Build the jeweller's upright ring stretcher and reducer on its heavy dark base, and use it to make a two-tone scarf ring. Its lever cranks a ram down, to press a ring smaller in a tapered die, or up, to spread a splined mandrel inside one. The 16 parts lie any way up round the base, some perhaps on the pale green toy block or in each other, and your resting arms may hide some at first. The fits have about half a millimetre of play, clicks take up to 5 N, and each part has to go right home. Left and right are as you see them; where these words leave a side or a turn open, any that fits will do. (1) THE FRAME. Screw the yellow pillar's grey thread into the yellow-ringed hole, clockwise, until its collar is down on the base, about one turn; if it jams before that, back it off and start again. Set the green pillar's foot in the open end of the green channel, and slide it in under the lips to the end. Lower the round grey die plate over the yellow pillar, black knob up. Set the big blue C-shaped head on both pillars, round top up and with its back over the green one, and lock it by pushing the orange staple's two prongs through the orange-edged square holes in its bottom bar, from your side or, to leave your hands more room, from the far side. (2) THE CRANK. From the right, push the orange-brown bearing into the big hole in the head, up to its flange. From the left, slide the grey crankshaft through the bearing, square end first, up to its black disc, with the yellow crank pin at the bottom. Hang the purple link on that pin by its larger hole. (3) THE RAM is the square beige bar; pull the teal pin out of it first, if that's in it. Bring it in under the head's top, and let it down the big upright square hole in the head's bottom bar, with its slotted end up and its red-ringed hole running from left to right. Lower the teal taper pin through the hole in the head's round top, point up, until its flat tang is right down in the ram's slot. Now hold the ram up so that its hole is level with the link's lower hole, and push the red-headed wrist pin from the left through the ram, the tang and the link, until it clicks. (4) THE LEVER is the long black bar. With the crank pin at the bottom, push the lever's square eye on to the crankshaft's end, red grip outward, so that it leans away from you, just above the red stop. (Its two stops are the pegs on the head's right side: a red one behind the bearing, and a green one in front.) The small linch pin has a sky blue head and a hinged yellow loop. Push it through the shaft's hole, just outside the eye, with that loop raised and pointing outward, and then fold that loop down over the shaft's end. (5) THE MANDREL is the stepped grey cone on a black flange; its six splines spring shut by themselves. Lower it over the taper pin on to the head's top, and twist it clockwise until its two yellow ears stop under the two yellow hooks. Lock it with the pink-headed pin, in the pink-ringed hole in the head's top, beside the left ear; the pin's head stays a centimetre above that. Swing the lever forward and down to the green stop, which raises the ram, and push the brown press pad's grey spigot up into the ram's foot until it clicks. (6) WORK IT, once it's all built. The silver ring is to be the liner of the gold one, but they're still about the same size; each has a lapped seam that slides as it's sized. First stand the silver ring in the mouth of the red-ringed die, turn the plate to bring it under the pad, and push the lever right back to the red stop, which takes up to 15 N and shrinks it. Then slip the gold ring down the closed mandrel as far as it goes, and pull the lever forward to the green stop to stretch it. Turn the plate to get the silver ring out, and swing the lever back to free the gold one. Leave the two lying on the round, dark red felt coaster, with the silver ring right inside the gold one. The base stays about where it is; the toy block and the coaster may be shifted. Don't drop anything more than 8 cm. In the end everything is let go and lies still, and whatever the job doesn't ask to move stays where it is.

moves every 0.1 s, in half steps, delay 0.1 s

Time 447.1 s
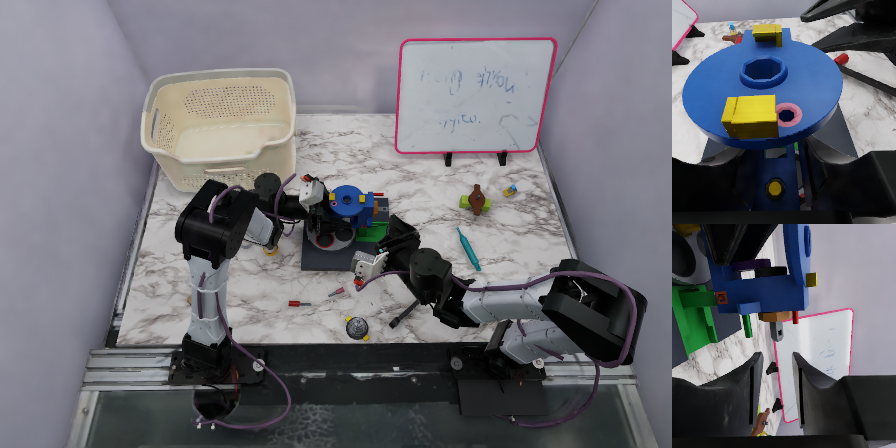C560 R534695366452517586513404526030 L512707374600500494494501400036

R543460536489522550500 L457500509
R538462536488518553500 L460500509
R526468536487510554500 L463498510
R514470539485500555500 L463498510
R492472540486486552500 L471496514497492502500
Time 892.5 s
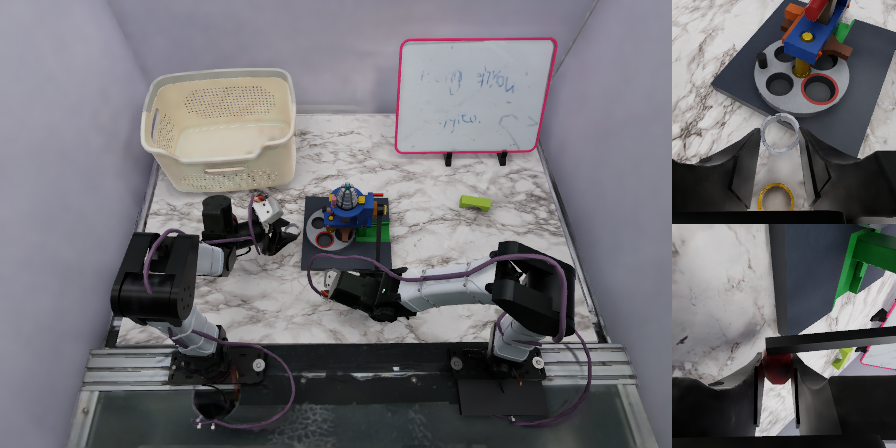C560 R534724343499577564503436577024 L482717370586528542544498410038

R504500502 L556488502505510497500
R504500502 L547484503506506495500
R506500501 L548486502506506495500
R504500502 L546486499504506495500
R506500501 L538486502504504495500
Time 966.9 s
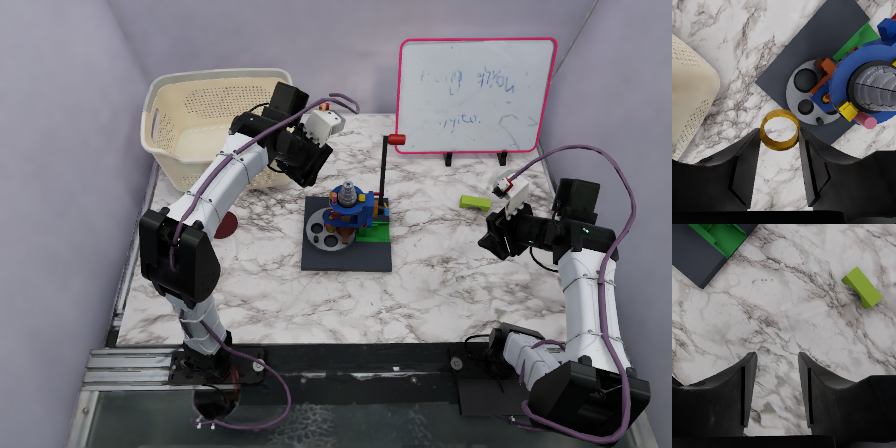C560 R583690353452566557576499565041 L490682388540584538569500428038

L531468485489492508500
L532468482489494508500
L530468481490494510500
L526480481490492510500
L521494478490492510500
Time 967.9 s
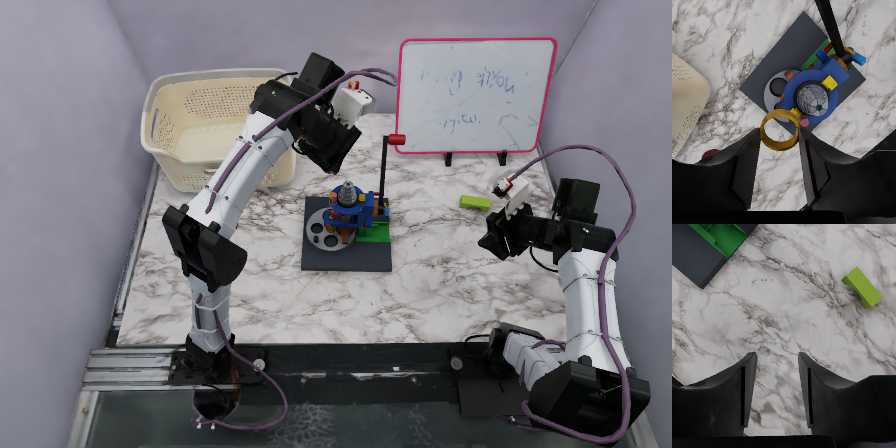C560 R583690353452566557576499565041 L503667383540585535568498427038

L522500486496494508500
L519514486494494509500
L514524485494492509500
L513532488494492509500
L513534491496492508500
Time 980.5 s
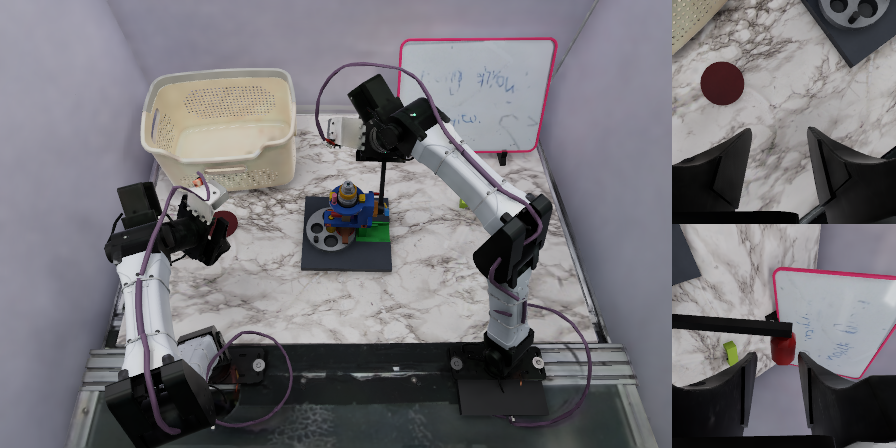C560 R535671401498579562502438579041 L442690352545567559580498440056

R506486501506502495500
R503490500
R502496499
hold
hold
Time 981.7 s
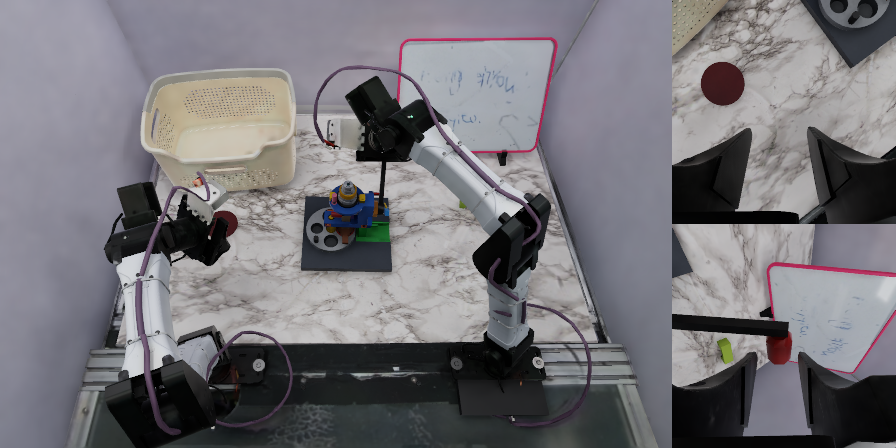C560 R536670402501577564501436577041 L442690352545567559580499440056

R508520519
R508524521
R507530520
R507532520
R504530516
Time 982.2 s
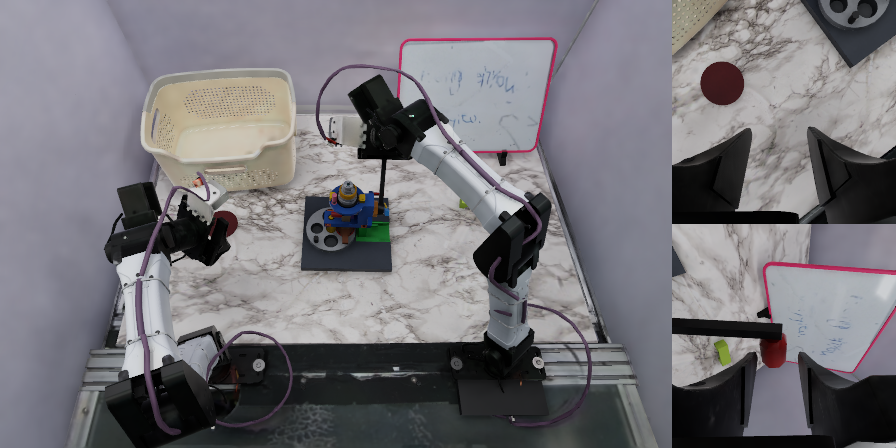C560 R537671404501576565502435576041 L442690352545567559580498440056

R502526513
R500522510
R499522508
R500522507
R500524507
R500522507
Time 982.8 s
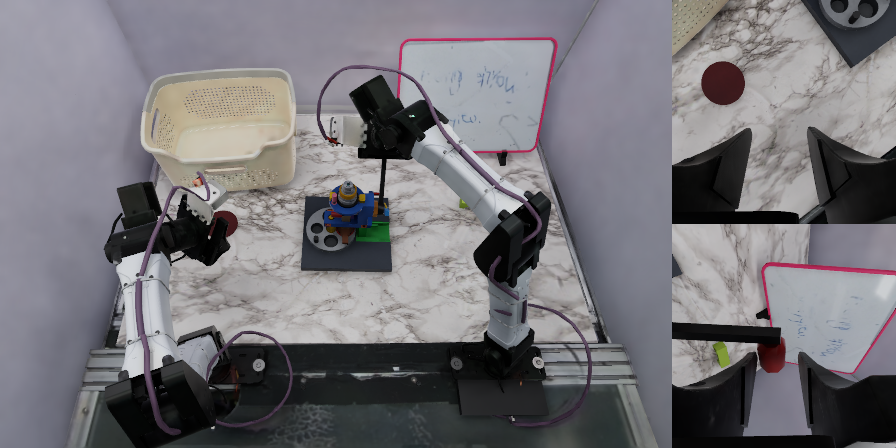C560 R537672405501576565502435576041 L442690352545567559580499440056

R501518504
R498510501
hold
hold
hold
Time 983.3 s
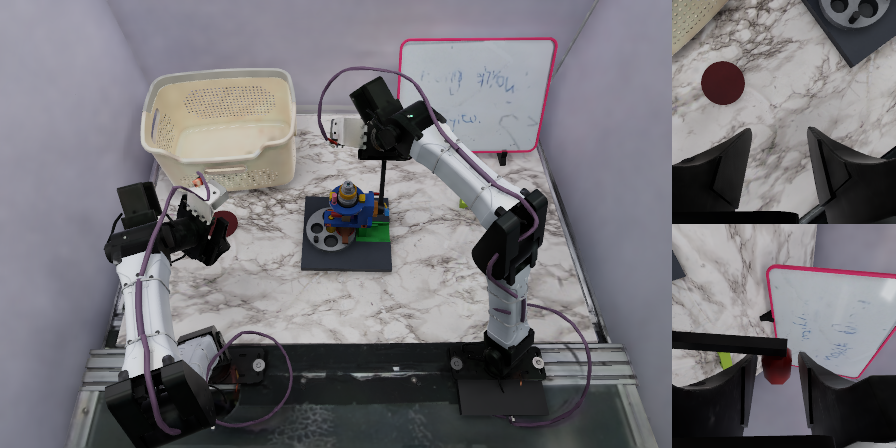C560 R537675406501577563502437577041 L442690352545567559580499440056

hold
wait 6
R500498500502500499460
R502498499502500499460
R502496499502500499471
R503496500502502499477
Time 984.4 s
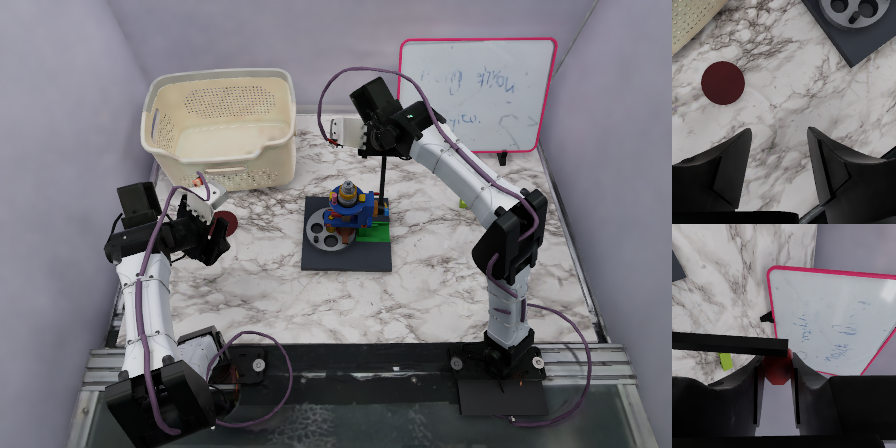C560 R537675406501577563502437577024 L442690352545567559580499440056

R504496499502502499477
R504496499502500499477
R504496499
R504496499
R503494498
R503494498
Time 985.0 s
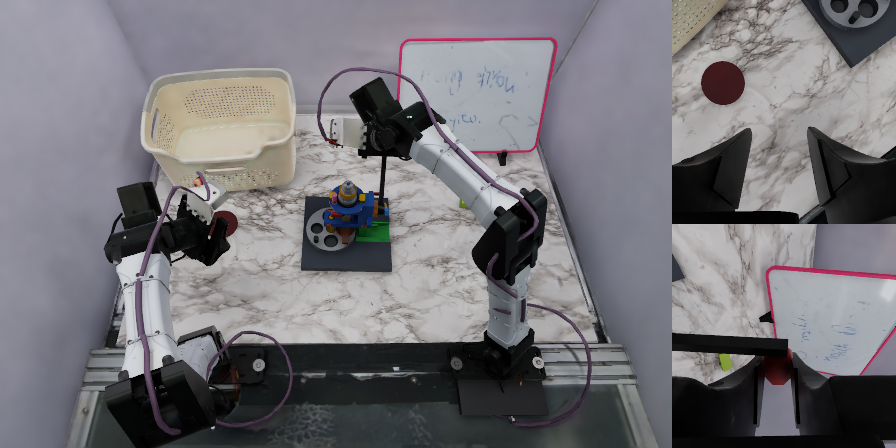C560 R537675406501577564502436577024 L442690352545567559580499440056

R503494498
R503494498
R503496498
R503496498
R503496498
R502496499
R502496499
R502496499
R502496499
R496474471
R489450444
R492440420
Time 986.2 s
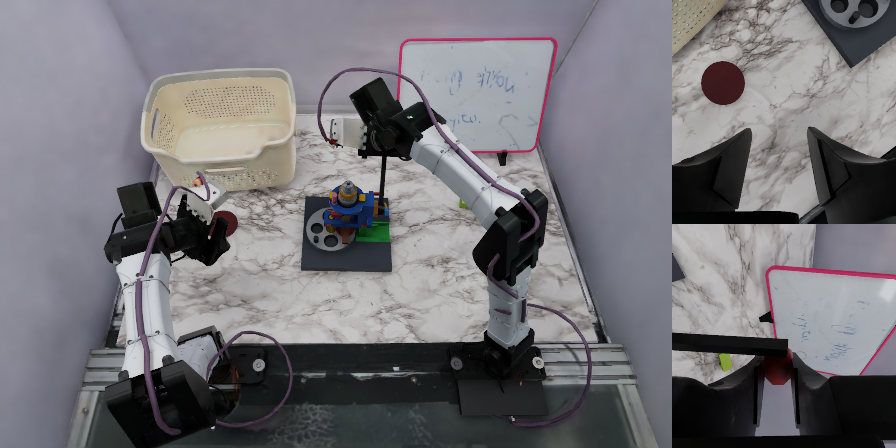C560 R537674405501577564501436577024 L442690352545567559580499440056

R493438404
R498452415
R499466417497506502490
R501478418498508504490
R501484430501510504490
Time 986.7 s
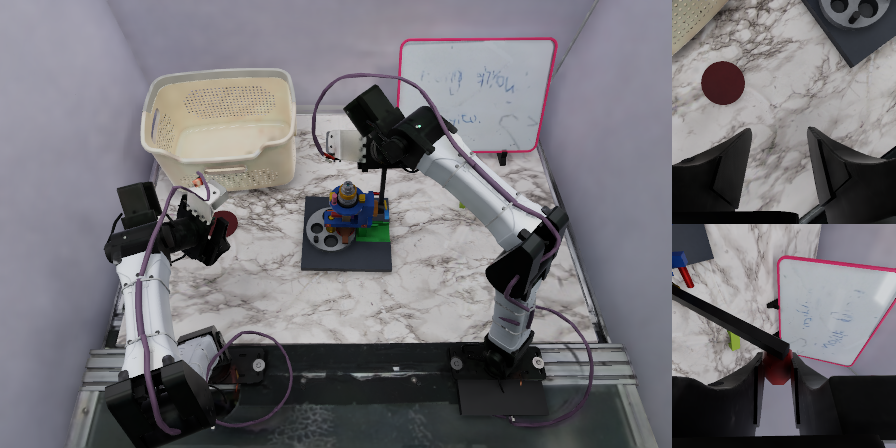C560 R535664388500578562497438578024 L442690352545567559580499440056

R501492423503510505490
R502496420503512505490
R500500428503512505490
R498508425503512505490
R498516425505512506490
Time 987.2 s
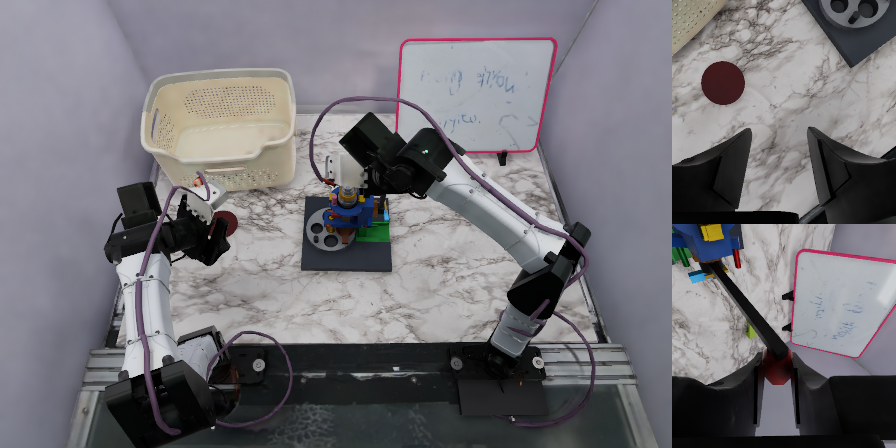C560 R535663372500579561496439579024 L442690352545567559580499440056

R497518431505512506490
R496526429505512506490
R495534432505514506490
R495536437505512506490
R494542440506512508490
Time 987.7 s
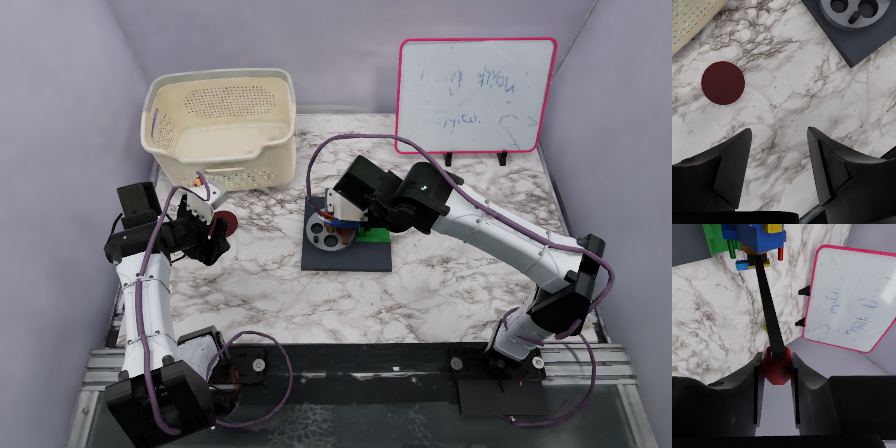C560 R535668356501579561495439579024 L442690352545567559580499440056

R492550441504512509490
R493550446504512509490
R492562447501512509490
R491576443499510508490
R491580440493510507490
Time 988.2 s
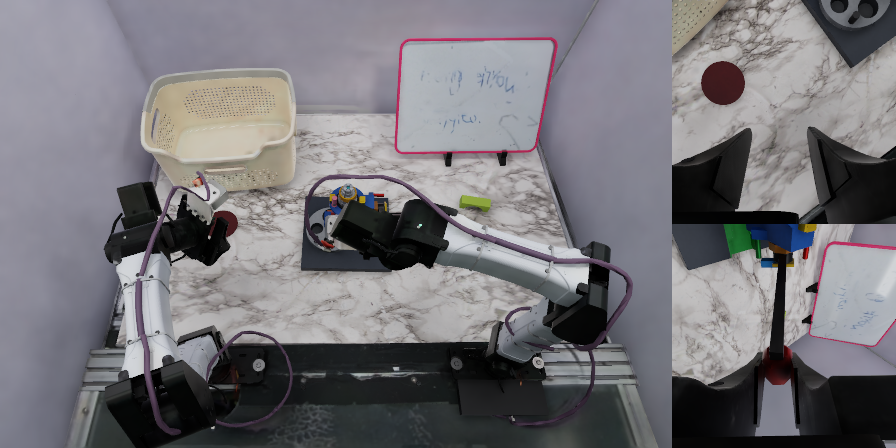C560 R536674349501574568497432574024 L442690352545567559580499440056

R489588444489508505490
R490594445484510504490
R490608445479508505490
R490618445476508505490
R490628448474510504490
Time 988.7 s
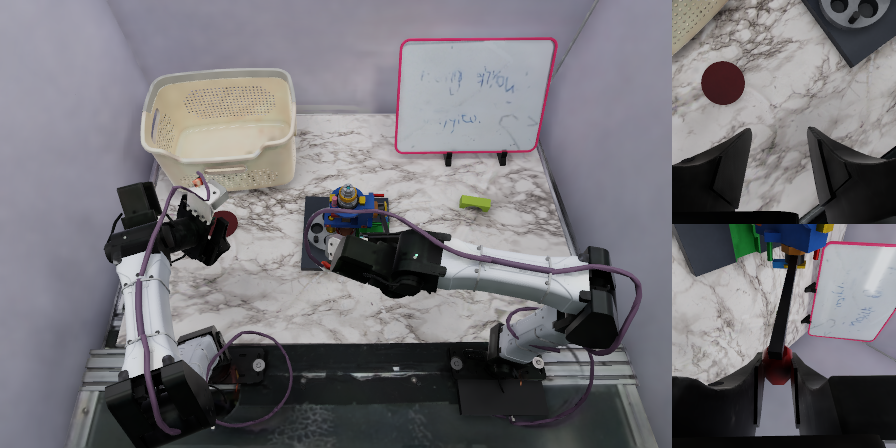C560 R536680344500569572497428569024 L442690352545567559580499440056

R488634452474510504490
R487640458472512505490
R486644463472510505490
R486644473474512504490
R483644480475512506490
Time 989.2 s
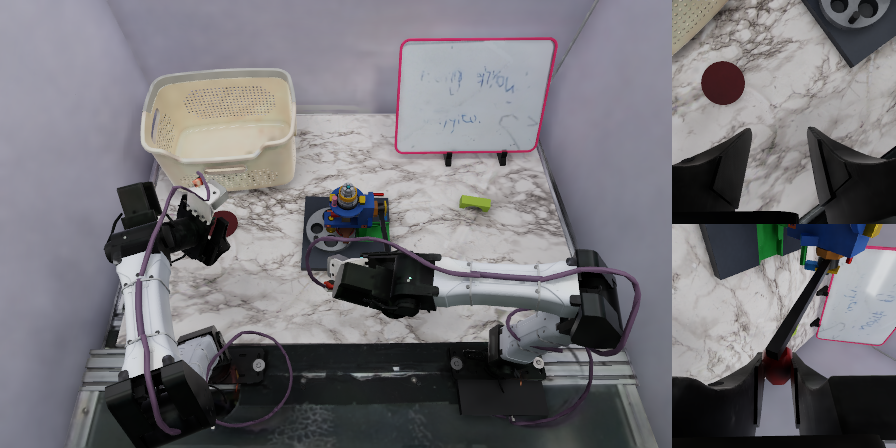C560 R536692339499570571495429570024 L442690352545567559580499440056

R483642490477512506490
R483634500481512508490
R483624510486512508490
R482614516487510509490
R482590516490510510490
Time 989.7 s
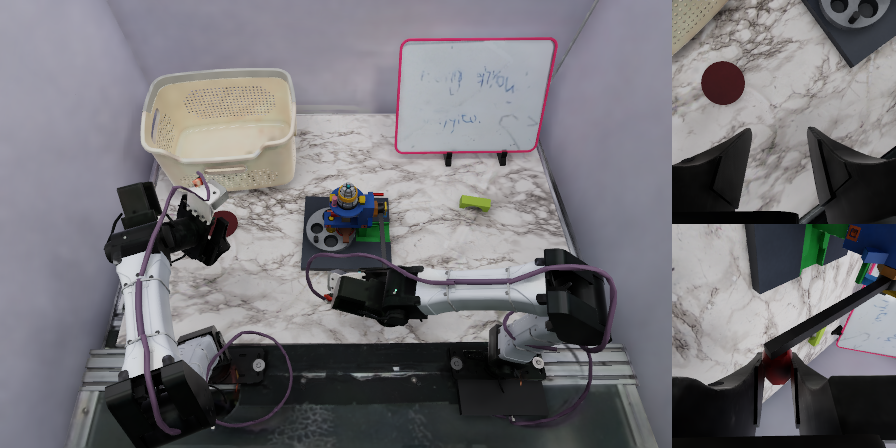C560 R536709338502575566496434575024 L442690352545567559580499440056

R482580520493508510490
R484572522494508509490
R484570522496508508490
R482558520497508510490
R484552519497508510490
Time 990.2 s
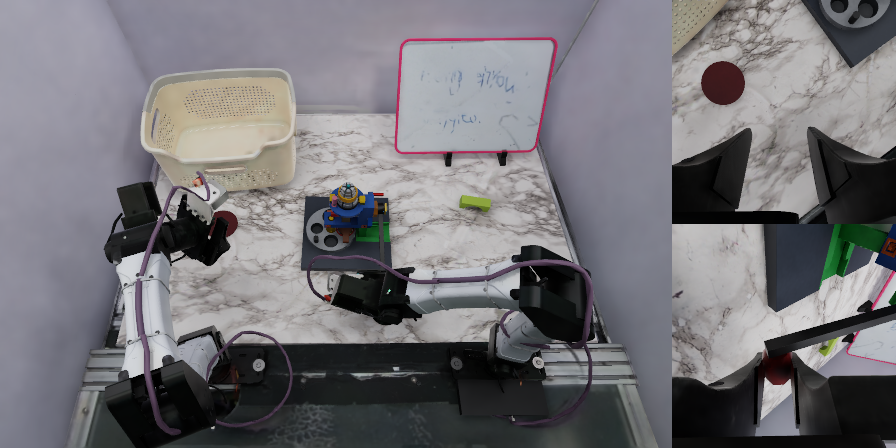C560 R536717341502577564496436577024 L442690352545567559580499440056

R484548519497508510490
R484548519497508510490
R484548522499506508490
R484546522500506510490
R484544522500506510490
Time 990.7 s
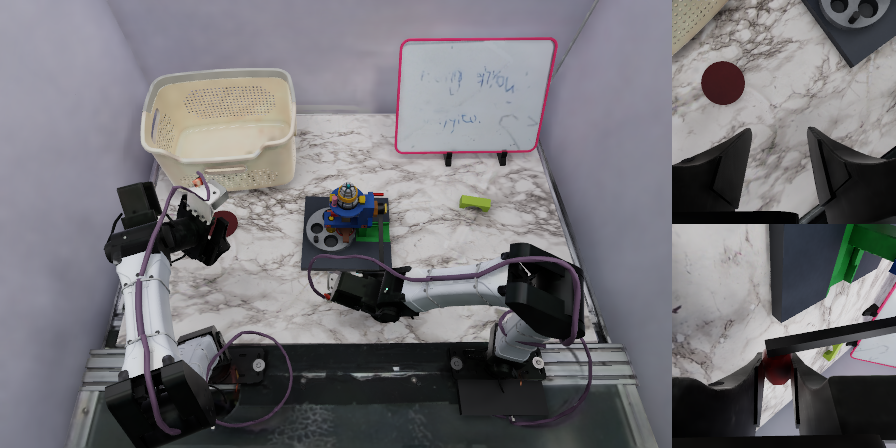C560 R536721342502577563497437577024 L442690352545567559580499440056

R484540519500506510490
R484534516500506510490
R485530513500506510490
R484526512500506510490
R484526509499508508490
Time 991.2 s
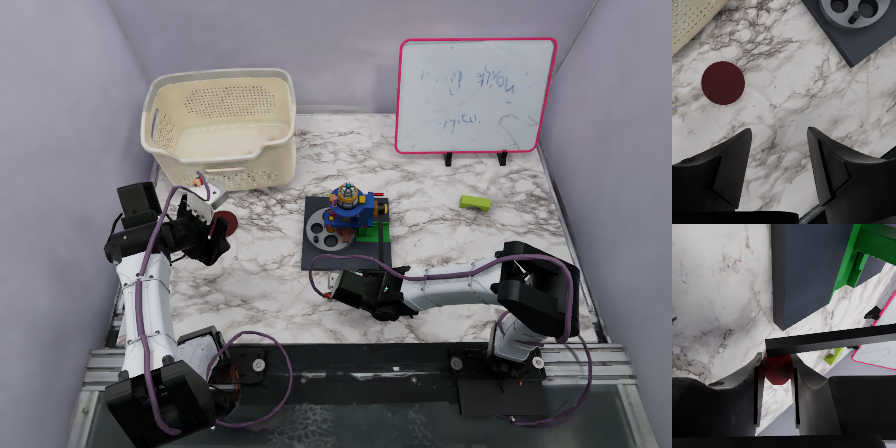C560 R537723343502577563497437577024 L442690352545567559580499440056

R484524509499508508490
R484524509499508508490
R484520509499506508490
R484520509499506508490
R484520509499506508490
R484520509499506508490
R484520509499506508490
R486520508499506508490
R486520508499506508490
R484520509499506508490
R484520509499506508490
R486520508499506508490
R484508499499506508490
R483496490499506508490
R483496490499506508490
R484498492499506508490
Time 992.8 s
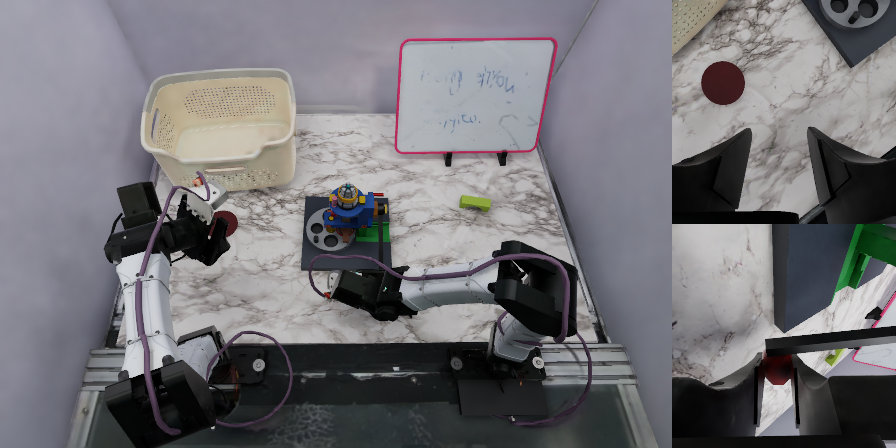C560 R536723344503577563497437577024 L442690352545567559580499440056

R487498495499506508490
R487498495499506508490
R487498495499506508490
R487498495499506508490
R487500495499506508490
R489500495500504507490
R490502497499504506490
